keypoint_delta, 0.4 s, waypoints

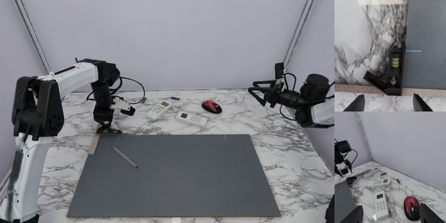R 314 445 651, -82 -1 57, 56 19 81, 67. L -246 581 628, -4 100 6, 1 6 -100, 57. Camera 656, -1 65 76, 100 1 0

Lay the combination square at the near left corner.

R500500500497500496503502503 L499516502508496481510505491
